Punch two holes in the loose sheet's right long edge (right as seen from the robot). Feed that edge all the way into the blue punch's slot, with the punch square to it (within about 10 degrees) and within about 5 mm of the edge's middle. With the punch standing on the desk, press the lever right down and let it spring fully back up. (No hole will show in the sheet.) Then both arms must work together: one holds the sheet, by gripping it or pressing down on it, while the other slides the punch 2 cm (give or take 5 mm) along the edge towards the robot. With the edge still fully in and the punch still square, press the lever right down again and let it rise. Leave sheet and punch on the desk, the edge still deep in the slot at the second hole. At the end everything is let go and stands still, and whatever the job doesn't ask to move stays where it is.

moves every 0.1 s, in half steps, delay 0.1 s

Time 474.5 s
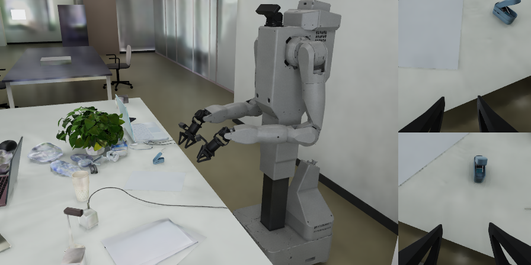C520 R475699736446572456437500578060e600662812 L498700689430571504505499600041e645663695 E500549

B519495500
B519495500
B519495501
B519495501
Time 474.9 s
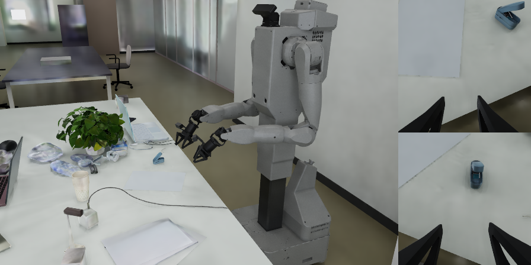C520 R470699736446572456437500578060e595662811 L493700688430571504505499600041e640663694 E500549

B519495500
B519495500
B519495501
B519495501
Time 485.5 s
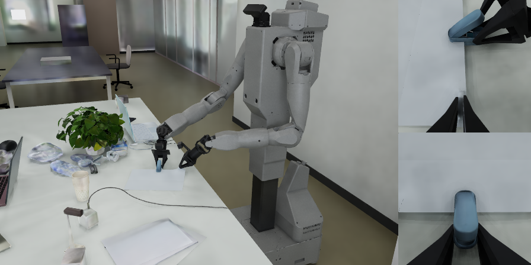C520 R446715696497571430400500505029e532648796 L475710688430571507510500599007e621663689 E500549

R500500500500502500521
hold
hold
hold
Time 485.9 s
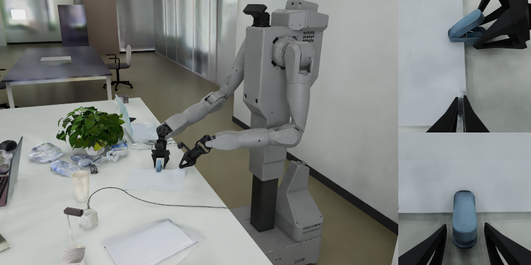C520 R446715695496571430400500506049e532648797 L475710688430571507510500599007e621663689 E500549

hold
R500480500
R501462503
R498448495509498499500
R491448494518498499500
R486446486526498500500
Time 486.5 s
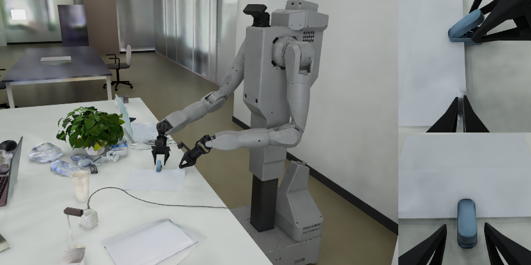C520 R447710695498576435400502506049e530647797 L475710688430571507510500599007e621663689 E500549

R480430475527500502500
R483446478516500504500
R486454481514498503500
R494470489520500499500
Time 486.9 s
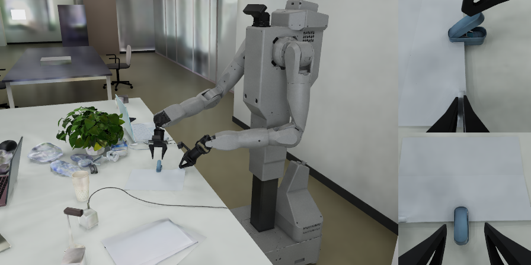C520 R444698690496584446400499505049e524643795 L475710688430571507510500599007e621663689 E500549

R497474490520500498500
R493488497509500499500
R490498503
R497514512
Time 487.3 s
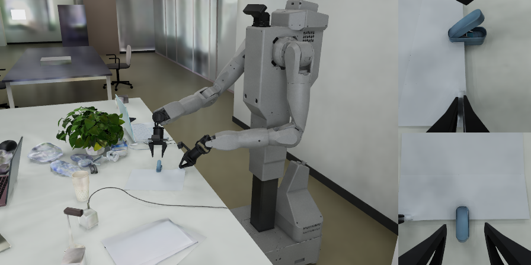C520 R444695689497588453400499505049e521641793 L475710688430571507510500599007e621663689 E500549

R503522514
R504526517
R504526517
R503522514e514512502
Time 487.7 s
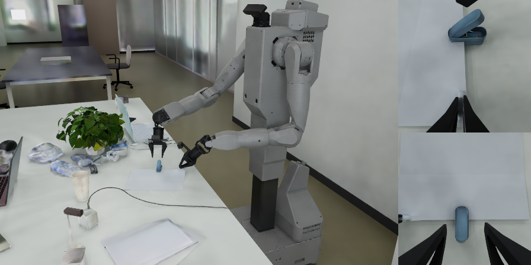C520 R445698690497588453400499505049e521641793 L475710688430571507510500599007e621663689 E500549

R502518512e515510500
R503514510
R506510502
R504506502
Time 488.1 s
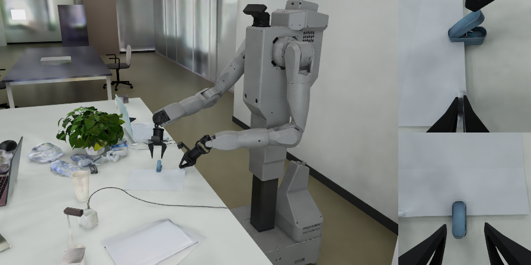C520 R444699692496589454400499506049e523642794 L475710688430571507510500599007e621663689 E500549

R503506503
R503506503
R503506503
R501506503
R501504503
hold
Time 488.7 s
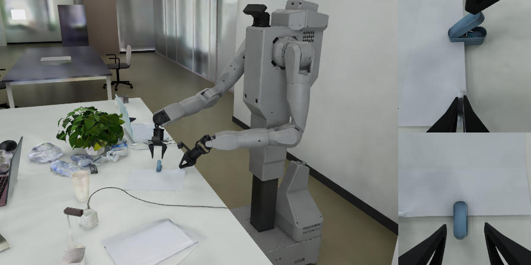C520 R444700692497589454400499505049e523642794 L475710688430571507510500599007e621663689 E500549

hold
hold
R502504501498500499460
R502506501500500500460
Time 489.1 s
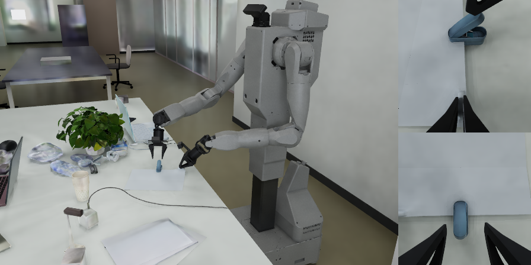C520 R444700692497589454400499505036e523642794 L475710688430571507510500599007e621663689 E500549

R506510500500500500464
R504510500500500500485
R504510500
R504510500
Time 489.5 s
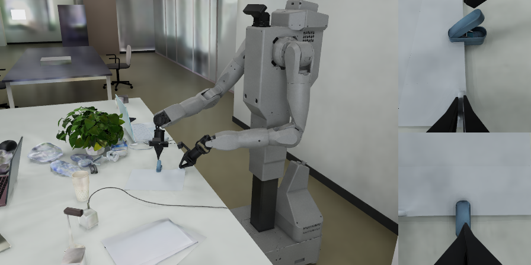C520 R446702693498589454400500505000e524643794 L475710688430571507510500599007e621663689 E500549

R504510502499498502500
R504510502
R503512503
R500514504
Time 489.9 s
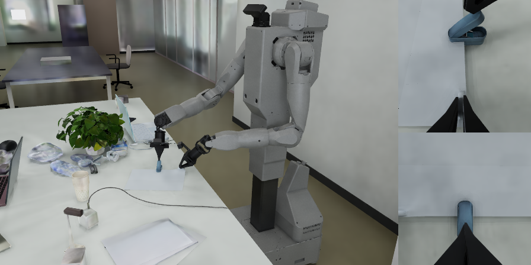C520 R446703693498588453400499504000e524643794 L475710688430571507510500599007e621663689 E500549

R500516506
R499518508
R501518509
R501514509
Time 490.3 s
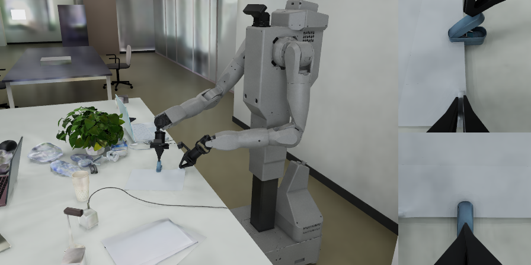C520 R446704692498588452400499503000e525644794 L475710688430571507510500599007e621663689 E500549

R501512507
R501512507
R501512507
R501510507
R501508507
R502506505
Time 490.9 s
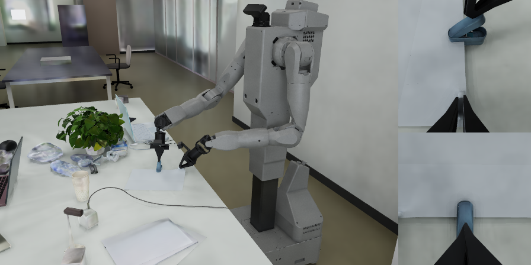C520 R446705693497588452400499503000e525644794 L475710688430571507510500599007e621663689 E500549

R503506503
R501504503
R501504503
hold
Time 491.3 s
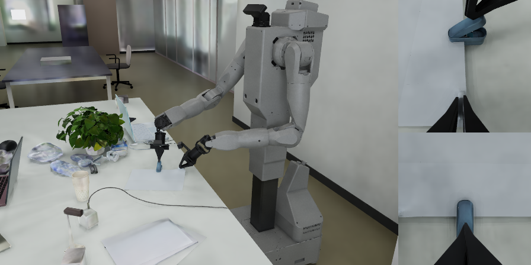C520 R446706693497588452400499504000e525644794 L475710688430571507510500599006e621663689 E500549

hold
R501506503
R501512507
R501516509
R501518509
R504518506
R505518504
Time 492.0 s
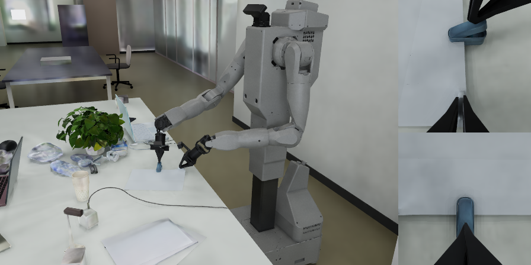C520 R446708694498588452400499504000e526644794 L475710688430571507510500599006e621663689 E500549

R505520504
R504522506
R504516506
R504518506
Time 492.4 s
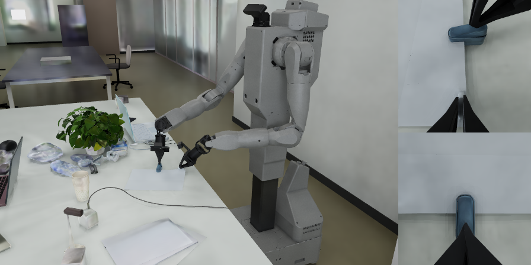C520 R446710695497588452400499504000e526645794 L475710688430571507510500599006e621663689 E500549

R506522507
R506520507
R506518507
R507516505
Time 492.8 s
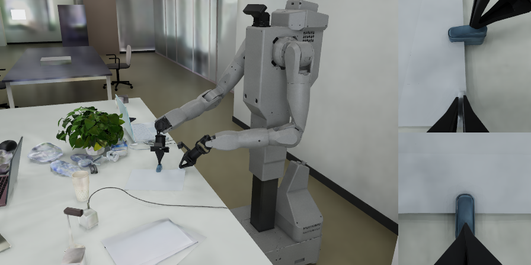C520 R446710695498588452400499503000e526644794 L475710688430571507510500599006e621663689 E500549

R506516507
R506518507
R506516507
R506516507
R506516507
R506516507
R507516505
R507516505
R506516507
R506516507
R506516507
R502508505
R500500506505500498500
R501492498
R501482487
R500478483
R499476476
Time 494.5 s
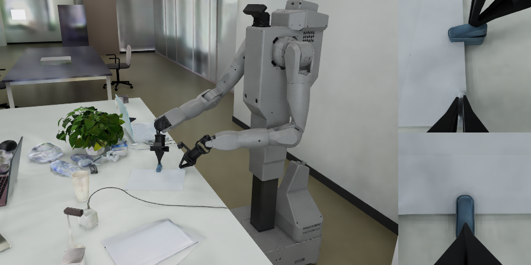C520 R446708694498589454400501504000e525644793 L475710688430571507510500599006e621663689 E500549

R499472471
R498470469
R498458478
R496448490
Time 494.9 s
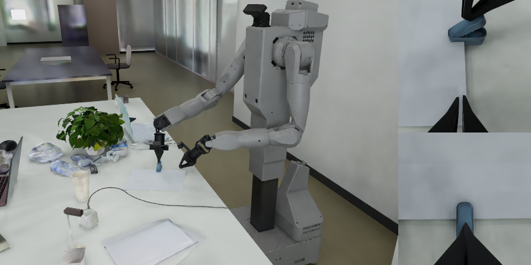C520 R446705691499589455400501505000e524643792 L475710688430571507510500599005e621663689 E500549

R496458494
R487468495
R489476491
R492476488
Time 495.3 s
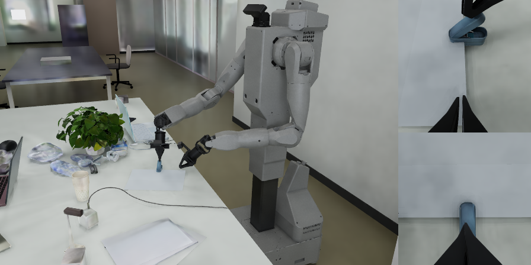C520 R447703691500590456400502504000e523643792 L475710688430571507510500599005e621663689 E500549

R496482490
R494486493
R495492496
R496494498
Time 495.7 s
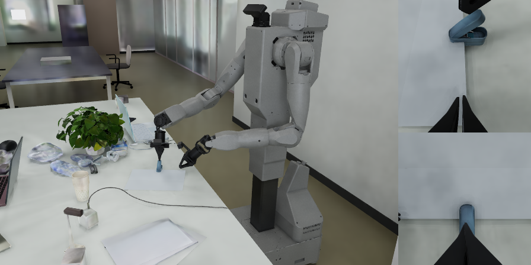C520 R447701691499589455400501504000e523643792 L475710688430571507510500599005e621663689 E500549

hold
hold
hold
R498500506484500502540 L500500500500500500537
R494500510467502502540 L500500500500500500537
